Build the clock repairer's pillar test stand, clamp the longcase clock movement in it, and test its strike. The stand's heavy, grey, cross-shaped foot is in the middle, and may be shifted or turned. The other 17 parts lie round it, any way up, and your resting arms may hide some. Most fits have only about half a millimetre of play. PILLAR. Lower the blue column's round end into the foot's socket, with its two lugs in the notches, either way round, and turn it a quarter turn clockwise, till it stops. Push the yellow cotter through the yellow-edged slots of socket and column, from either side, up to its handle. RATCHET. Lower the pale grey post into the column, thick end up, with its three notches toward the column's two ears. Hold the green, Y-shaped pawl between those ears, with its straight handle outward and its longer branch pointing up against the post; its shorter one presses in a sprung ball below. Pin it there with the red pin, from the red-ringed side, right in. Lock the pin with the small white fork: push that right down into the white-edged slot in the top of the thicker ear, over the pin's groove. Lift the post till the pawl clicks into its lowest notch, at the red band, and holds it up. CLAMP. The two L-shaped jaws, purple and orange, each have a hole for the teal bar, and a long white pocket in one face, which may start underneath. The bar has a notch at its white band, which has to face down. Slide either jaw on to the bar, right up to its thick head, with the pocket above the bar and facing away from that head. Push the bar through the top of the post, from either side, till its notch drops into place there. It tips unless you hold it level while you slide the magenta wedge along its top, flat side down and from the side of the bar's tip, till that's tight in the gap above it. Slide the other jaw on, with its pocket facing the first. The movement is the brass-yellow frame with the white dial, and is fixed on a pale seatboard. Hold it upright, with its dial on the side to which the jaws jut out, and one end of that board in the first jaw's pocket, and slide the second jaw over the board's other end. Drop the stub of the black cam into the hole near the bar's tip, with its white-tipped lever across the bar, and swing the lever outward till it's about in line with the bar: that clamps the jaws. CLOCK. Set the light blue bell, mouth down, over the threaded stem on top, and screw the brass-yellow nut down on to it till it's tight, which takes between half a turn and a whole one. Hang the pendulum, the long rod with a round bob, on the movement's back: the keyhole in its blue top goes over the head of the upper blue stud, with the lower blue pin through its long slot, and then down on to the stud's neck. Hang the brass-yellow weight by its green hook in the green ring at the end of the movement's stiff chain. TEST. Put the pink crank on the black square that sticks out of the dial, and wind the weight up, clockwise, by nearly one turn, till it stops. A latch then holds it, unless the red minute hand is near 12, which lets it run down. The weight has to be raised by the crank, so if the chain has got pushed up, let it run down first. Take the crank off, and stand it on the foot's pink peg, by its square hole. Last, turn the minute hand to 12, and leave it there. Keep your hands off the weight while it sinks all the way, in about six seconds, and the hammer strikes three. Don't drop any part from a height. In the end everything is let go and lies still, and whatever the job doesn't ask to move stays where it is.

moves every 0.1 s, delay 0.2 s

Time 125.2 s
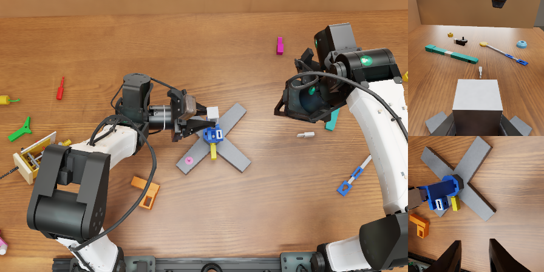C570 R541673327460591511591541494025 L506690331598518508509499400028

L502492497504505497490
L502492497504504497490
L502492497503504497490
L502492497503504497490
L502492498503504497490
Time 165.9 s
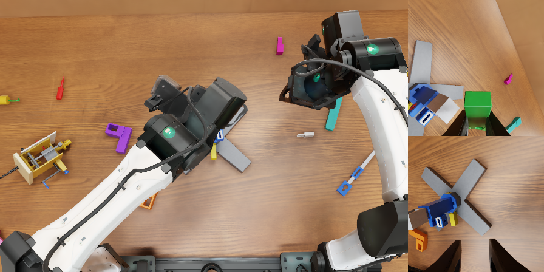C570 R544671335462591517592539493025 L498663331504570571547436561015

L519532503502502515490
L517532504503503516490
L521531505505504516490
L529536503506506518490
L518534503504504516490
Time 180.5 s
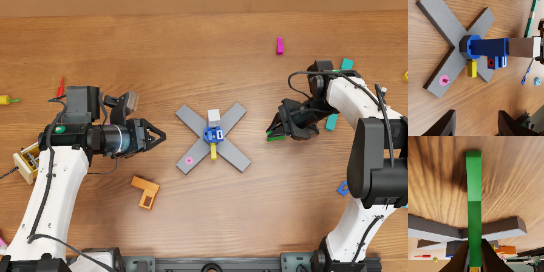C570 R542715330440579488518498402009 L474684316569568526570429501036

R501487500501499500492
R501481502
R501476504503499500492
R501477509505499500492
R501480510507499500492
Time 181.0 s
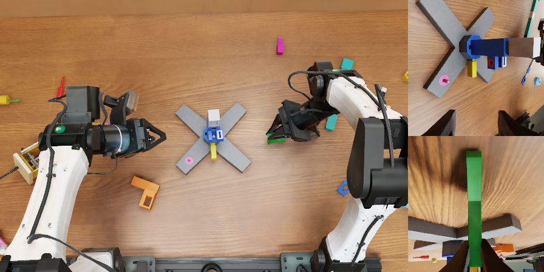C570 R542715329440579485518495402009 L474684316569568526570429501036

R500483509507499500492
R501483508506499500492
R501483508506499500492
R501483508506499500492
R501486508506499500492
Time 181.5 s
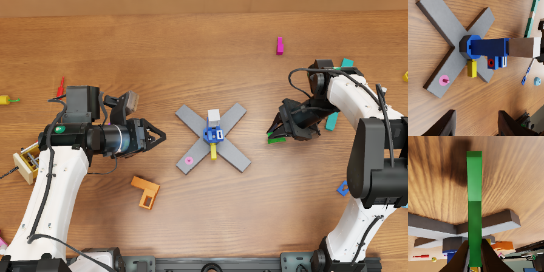C570 R542713329440579484518494402009 L474684316569568526570429501036

R501491505504499500492
R501497501
hold
hold
R498492497504496496492 L485499506503499505511
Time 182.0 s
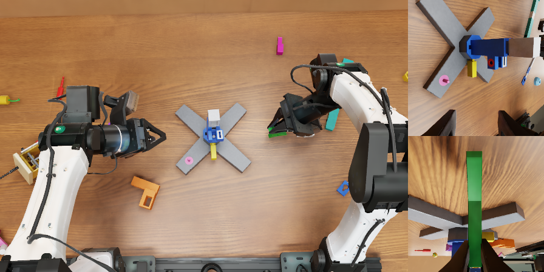C570 R542709331440579488519499402010 L474684316569568526570429501036

R496484495508492493492 L471498510507498510511
R496486496508492494492 L473498510507498510505
R495489495508492493492 L469497514509499512500
R496493494507491492492 L464498517510500513500
R494491492508490491492 L457499519510499514500
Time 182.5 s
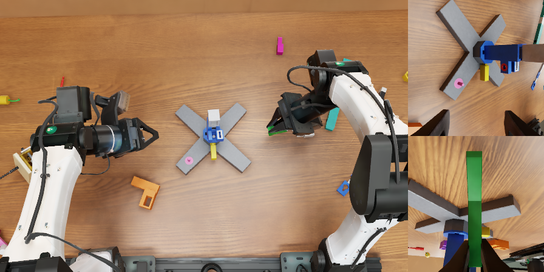C570 R541704330444583490525505403010 L468686318563572530575434501046

R493492490509490491492 L456504520509500514500
R493493490510490490492 L455509520508500513500
R494497488509490490492 L455511521508500513500
R498504488504493492492 L469506516507501510500
R498507488504493492492 L470506516506502510500
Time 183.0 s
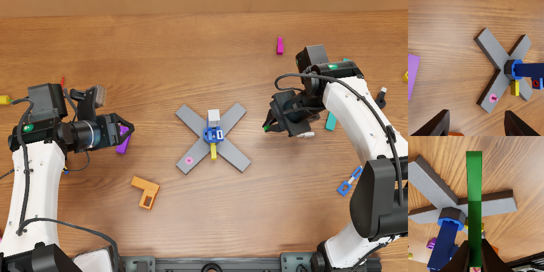C570 R538698328453588495537515408010 L454687323552576539583444499046

R497507487506492491492 L465508519507501510500
R493505485508491490492 L457511522507500511500
R492504486509491490492 L457513521506500512500
R493506486508491489492 L457513521507500512500
R494508485508491489492 L457514521507500512500
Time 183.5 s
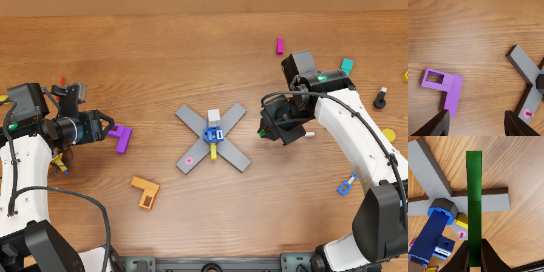C570 R533694323461592500551522417010 L439692329541578547589455496046

R494509486508491488492 L457516521506500511500
R495509486509491488492 L458517521505500511500
R495510487509491488492 L459517521505500511500
R495511486509492488492 L459517521505499512500
R494512487510492488492 L459518522505499512500
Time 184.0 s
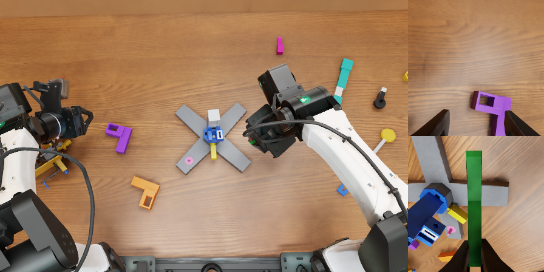C570 R528693317471595508565526428010 L423699337530578555595468494046

R495512488510492488492 L461518520505499511500
R494513487511491487492 L463518519504499510500
R492514486513490486492 L465517519504499510500
R490516485515489485492 L466518520504499510500
R491516487516489484492 L466518520504498510500
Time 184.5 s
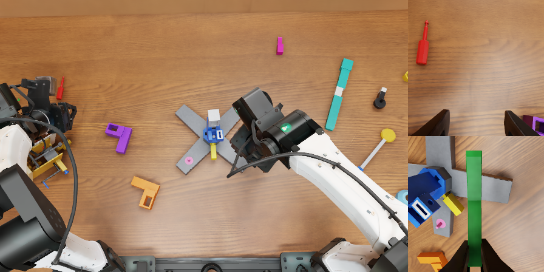C570 R521693311479596519578528444010 L409706344518576563598482495046

R493518489516490483492 L468520520504498510500
R494518492517490483492 L469520521505498511500
R494519494517490483492 L476522523503498509500
R495520496518490483492 L483525524501499506500
R496522498518489482492 L489519517499499504500
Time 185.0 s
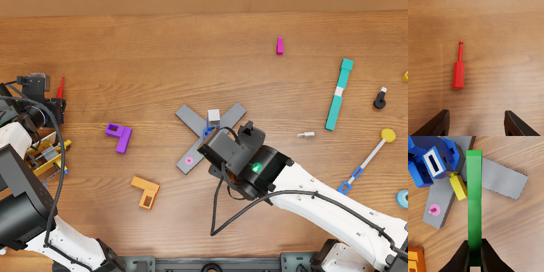C570 R513696304487593535591525468010 L399713353506571570600495496046

R498525500518489481492 L493511510
R500527503517488480492 L496504508
R501526505517488480492 L497502508
R503526507516489481492 L498502508
R505524508515490482492 L498502508
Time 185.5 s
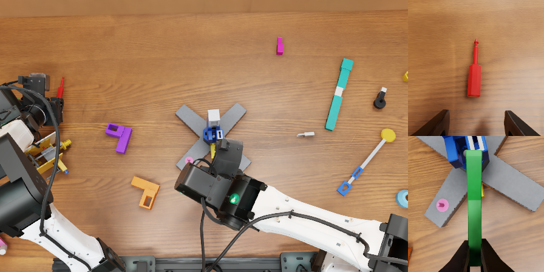C570 R506700301491584553598517490010 L395718355502572570600499498046

R508521507511493484492 L499503506
R510518508507497487492 L500503503
R510515509505499490492 L500502501
R510515510503500492492
R510515510502501493492
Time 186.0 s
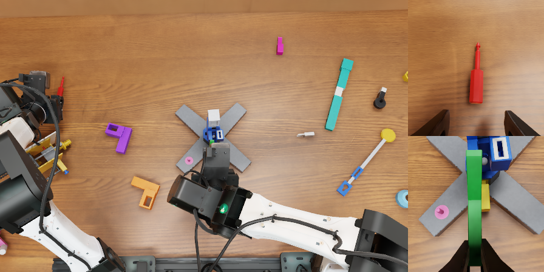C570 R504703304493577563600506503010 L395718357502572570600499498046

R511515511501502493492
R511515510501502494492
R509514507501502495492
R508514505501502495492
R509514504501503495492
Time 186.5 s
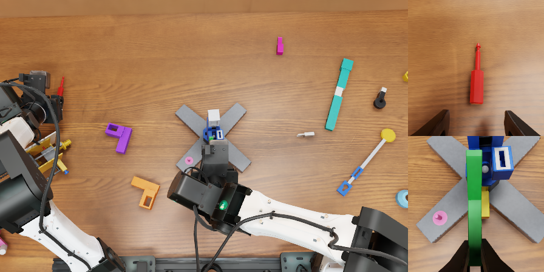C570 R504703306494576564600504505010 L395718357502572570600500497046

R509514504501503495492
R509514504501503495492
R509512503500502496492
R507508502500502497492
R504504501
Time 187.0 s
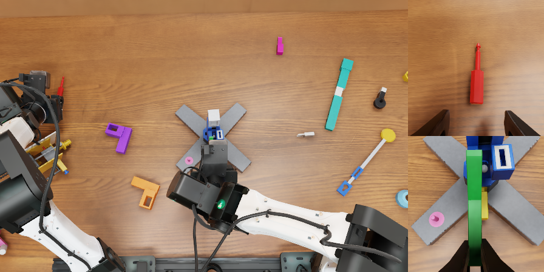C570 R505706306496576565600502504010 L395718357502572570600500497046

R502502501
R501501500
hold
hold
hold
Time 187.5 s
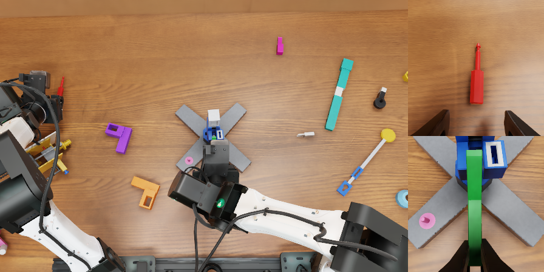C570 R506707307498576565600499503010 L395718357502572570600500497046

R501500500499499501492 L501506506501501500500
R501499500498498501492 L501511512
R501499500498497501492 L502512511
R499497499498496501492 L502511509
R498496499498495501492 L499507509500500499500
R498494499498495502492 L498506508
R498493499498495503492 L499506507
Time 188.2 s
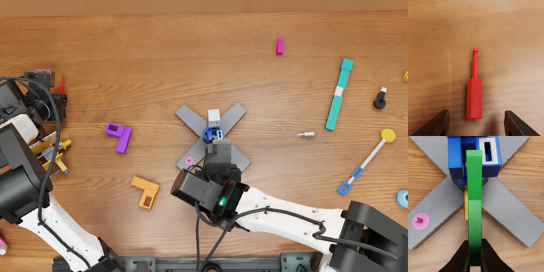C570 R507708307499577564600498503010 L395722361503571570600500495046

R498493499498496503492 L500504504
R497494499499497502492 L500504505
R497494499499498502492 L500505505
R497494499499498502492 L500506506
R497494499499498502492 L500505504
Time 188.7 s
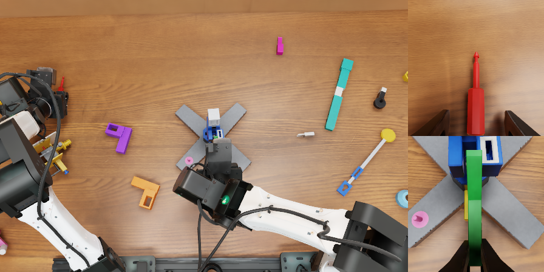C570 R508708308498578563600498506010 L395725364504571570600501494046

R497494499500498502492 L499503502
R497495499
R498496499
R499498499
hold
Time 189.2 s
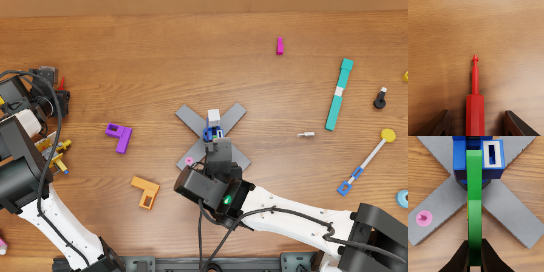C570 R507707307496578562600500507010 L395726365504571570600501494046

hold
hold
hold
R500500501 L500500500500500500460
R501501503499499500492 L500500500500500500460
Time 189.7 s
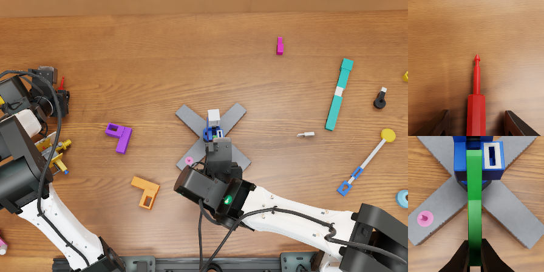C570 R507707307495578562600500507010 L395726365503571570600500496046

R501501505 L501495499500501501478
R501500506499498500492 L501492499499501501488
R500500506 L501489499499501501488
R500500504 L502486499500501501488
R500500503 L501483500
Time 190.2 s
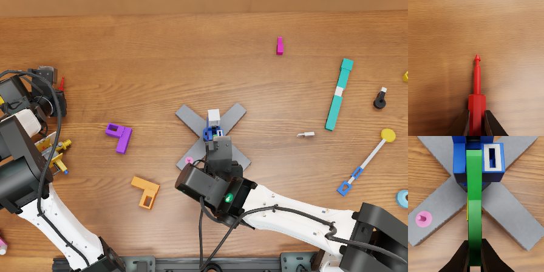C570 R507707308495579562600500509010 L395726365504572570600499496013

R500500503 L501480500
R500499503 L501477500
R500499503 L501478500502501502490
L500478502503501502490
L500478502503501502490
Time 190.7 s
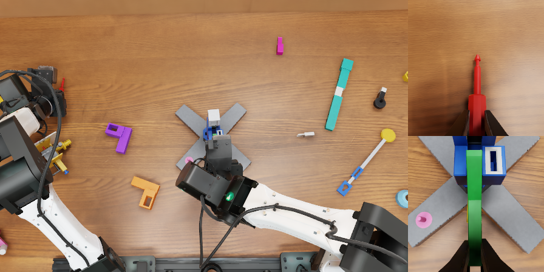C570 R507707309494579561599499510010 L395726364504573568600498496013

L500478502503501503490
L500478503503501503490
L500478503503501503490
L500481503503501502490
L500490501
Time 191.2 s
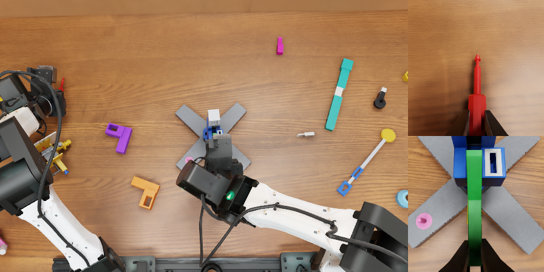C570 R507707309494579561600500510010 L395724364504573568600498496013

L500498500
hold
hold
hold
R499500504
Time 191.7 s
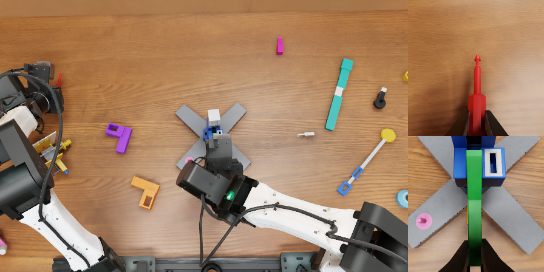C570 R507707309494579561600500510010 L395720365503572569600500496013

R499500507
R499500506
R498500507
R498500508
R498500509
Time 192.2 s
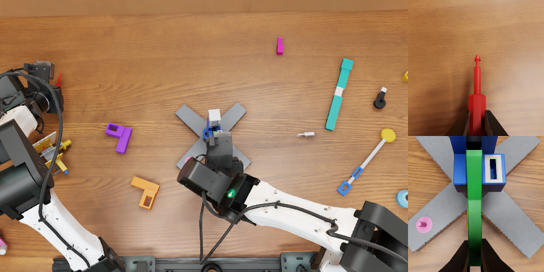C570 R507707310493579561600501510010 L395720365503572569600500495013

R498500510
R498500512
R498501511
R498502508
R498503506
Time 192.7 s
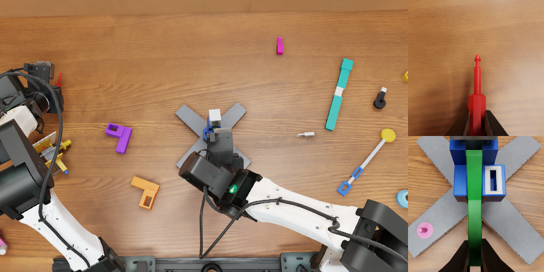C570 R507706312492579561599502510010 L395720365503572569600500495013

R498503506
R498503506
R498503505
R498502504
R499500503
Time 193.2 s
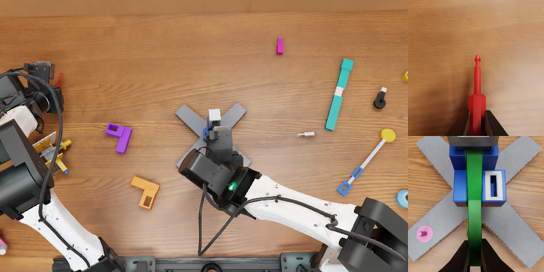C570 R507706313492579561599502510010 L395720365504572570600500495013

hold
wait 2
R500498502
R500497502501501499492
R500497502
R500497502
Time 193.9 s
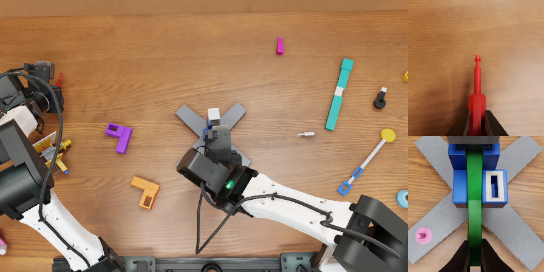C570 R507707314494579561599500510010 L395720365504572570600500495013

R500497502
R500497502
R500497502
R500497502
R500497502
R500497502
R500497502
R500497502
R500497502
R500497502
R500497502
R499495502
R499493503503501501492
R499493503503501501492
R499494503503501501492
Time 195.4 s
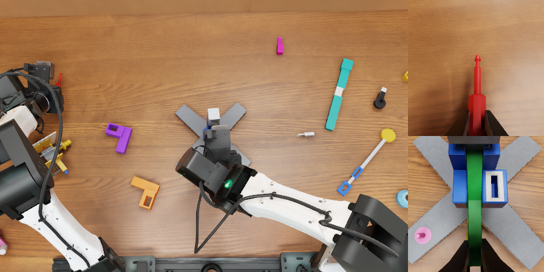C570 R507707314495580560600499510010 L395720365504572570600500495013

R499494503
R499494502
R499494502
R499494502
R499495502
R499495502
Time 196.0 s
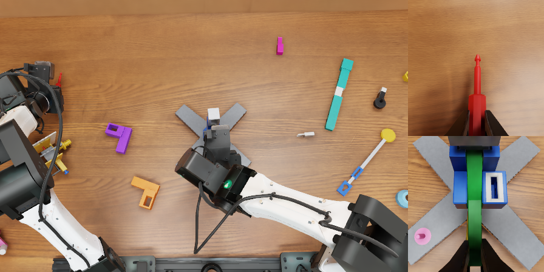C570 R507706314495579561600499510010 L395720365504572570600500495013

R499496502
R499496502
R499496502
R499496502
R499496502
R499496502
R499496501
R499497501
R499496501
R499497501
R499497501
R499497501
R500497501
R499497501 L508495495498506498490
R499497501 L516489491496512496490
R499497501 L527481489497519496490
R499497501 L533471490500523496490
R499497501 L524469496504518499490
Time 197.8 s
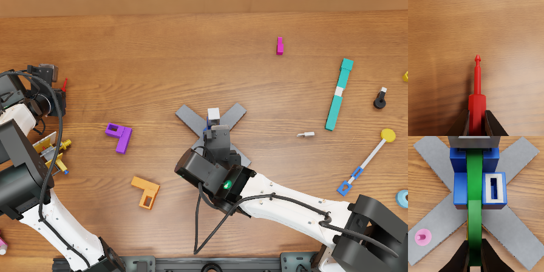C570 R507706314495579562600499509010 L400722362512577563599493489013

R499497501 L524464497506518500490
R499497501 L530465493505520499490
R499497501 L529469493505518499490
R499497501 L533470494506519499490
R499497501 L537471490504519498490
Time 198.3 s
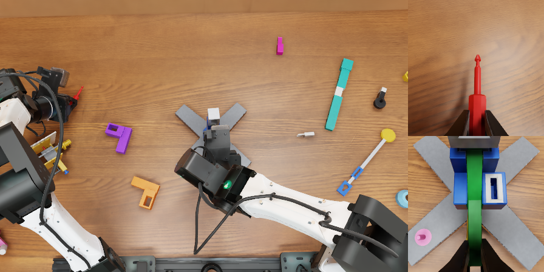C570 R507706314495579562600499509010 L410718355532579552594483470013

R499497501 L535472490504518498490
R500497501 L536472491505518498490
R499497501 L537473489505519497490
R499497501 L537475489505518497490
R499497501 L539476488506518497490
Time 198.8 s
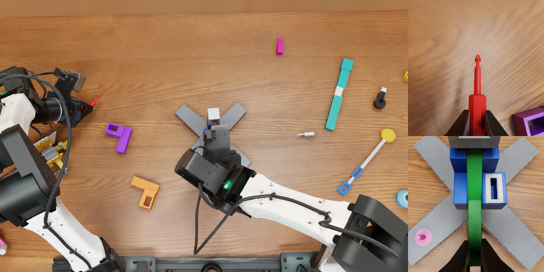C570 R507706314495579562600499509010 L424715348547579540584474452013

R500497501 L540477486505518497490
R499497501 L541479484504518496490
R499497501 L542483482503518496490
R499497501 L543485481502518495490
R499497501 L543485480502517495490
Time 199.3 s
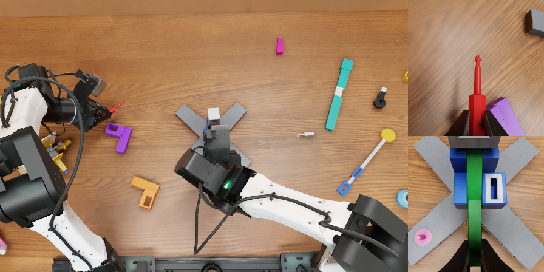C570 R507706314495579562600499509010 L438710342559576527570468436013

R499497501 L543486479502517494490
R499497501 L544486478501518494490
R500497501 L542488477500517494490
R499497501 L543489479500517494490
R500497501 L543489479500517493490
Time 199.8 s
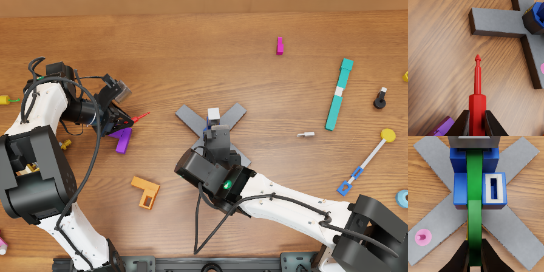C570 R507706314495579562600499509010 L453708336567573511554461426013

R499497501 L539490482500516493490
R499497501 L539490484500517493490
R499497501 L539492486500517492490
R499497501 L536495488500515493490
R499497501 L531496489499514493490
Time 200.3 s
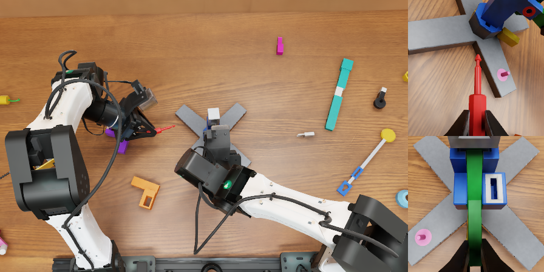C570 R507706314495579562600499509010 L470705327572568490532454417013

R499497501 L526495492498512494490
R499497501 L523496494499511494490
R499497501 L520497494500509494490
R499497501 L517498495500507495490
R499497501 L515498497501505496490
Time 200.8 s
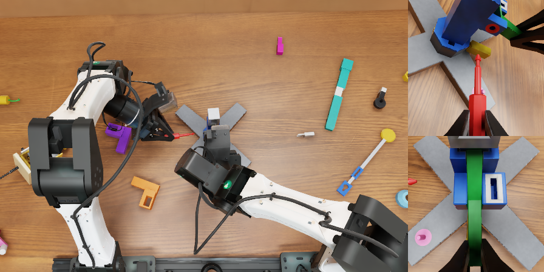C570 R507706314495579562600499509010 L481704324573564475515449415013

R500497501 L514498498501503497490
R499497501 L514498498500502497490
R499497501 L513498500500501497490
R499497501 L513499501
R500497501 L510500501
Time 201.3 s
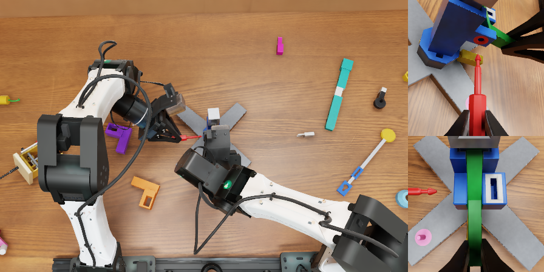C570 R507706314495579562600499509010 L485703323573562471509449414013

R499497501 L507500500
R499497501 L505500499
R499497501 L505499500
R499497501 L505499500
R499497501 L505499500
R499497501 L504500499
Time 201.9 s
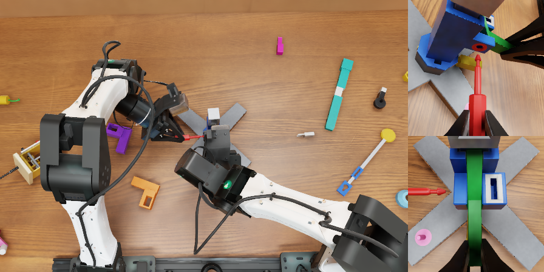C570 R507706314495579562600499509010 L487703323573561471509449414013

R499497501 L503500499
R500497501
R499497501
R499497501
R499497501
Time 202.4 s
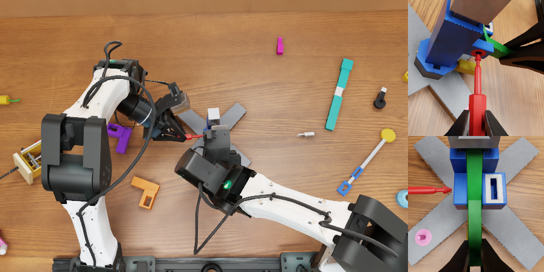C570 R507706314495579562600499509010 L488703323574560471508449415013

R499497501
R499497501
R499497501
R500497501
R500497501
R499497501
R499497501 L500502499
R499497501 L501503499500501501490
R499497501 L501502498
R499497501 L501502498
R499497501
R499497501
R499497501
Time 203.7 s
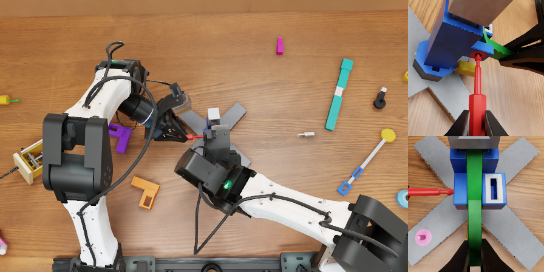C570 R507706314495579562600499509010 L489703323574560471508449415013

R499497501
R500497501
R499497501
R499497501
R500497501
R500497501
R499497501
R500497501
R499497501 L501500501
R499497501 L503500501
R499497501 L505500501
R500497501 L506499501
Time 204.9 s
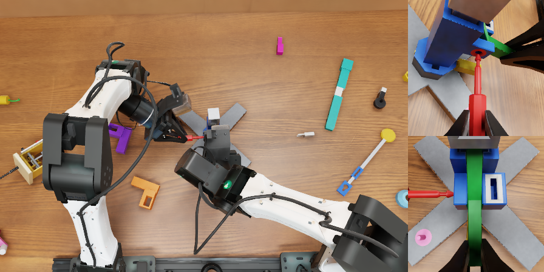C570 R507706314495579562600499509010 L489704323574561470508449415013

R500497501 L504499501
R499497501 L503499501
R499497501 L503499501
R499497501 L503499501
R499497501 L502499501
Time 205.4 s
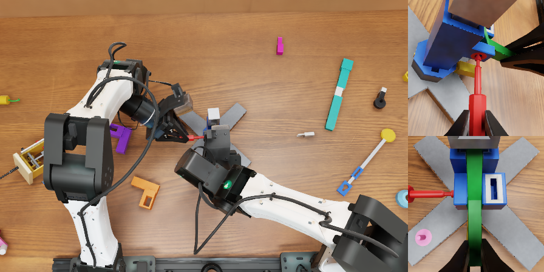C570 R507706314495579562600499509010 L490704323574561470508448415013

R500497501
R499497501
R499497501
R500497501
R500497501
R499497501
R499497501
R499498501
R499498501
R500498501
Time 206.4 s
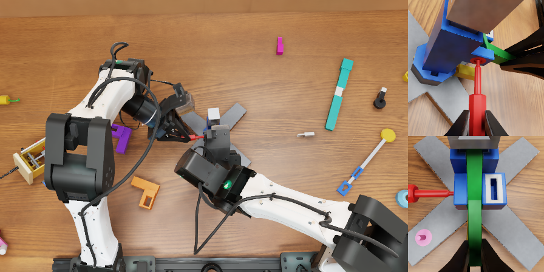C570 R507706314495578562600499509010 L491703323574561470508449415013

R500498501
R500498501 L504500501
R500498501 L509500501
R500498501 L513500501
R500498501 L514500500
R499498501 L514500500
R499498501 L516500501
R499497501 L518500501
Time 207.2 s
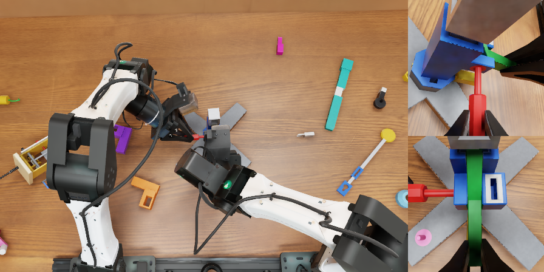C570 R507706314495579562600499509010 L493703323574560470508448415013

R499497501 L520500502
R499497501 L523500502
R499497501 L525500502
R499497501 L524501502501502498490
R500497501 L511500500
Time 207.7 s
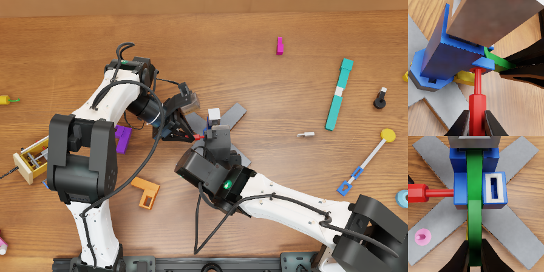C570 R507706314495579561600499509010 L495703323573562471509449415013

R500497501 L505500500
R500497501 L504500500
R500497501 L504501500
R500498501 L504501500
R500498501 L504500500
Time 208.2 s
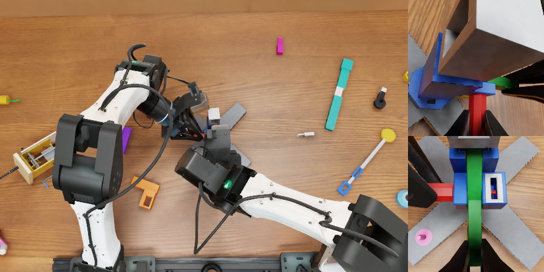C570 R507706314495579561600499509010 L498703324573562471508450414013

R500497501 L504500500
R500498501 L504500500
R500497501 L504500500
R500497501 L504500500
R500498501 L504500500
R500498501 L504501500
R500498501 L504500500
R500498501500500500514 L502501500500500500490
R500499501500500500512 L500501501
R500500500500500500508 L500501501500500500514
R505522486491497496500 L499500501501500500512
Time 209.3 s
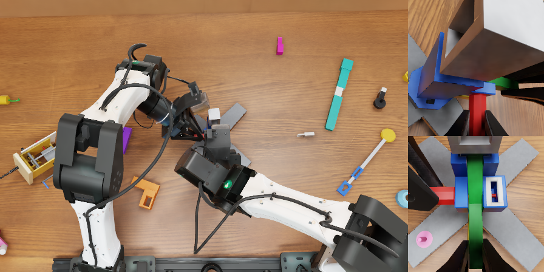C570 R506703316494576565600501507017 L499703324572562470508449415013

R505532482488496495500 L499500501501500500509
R504532482488496495500 L498498501
R503524480489496496500 L497498501
R502514478491497497500 L497498501
R500495477494499501521 L492495503
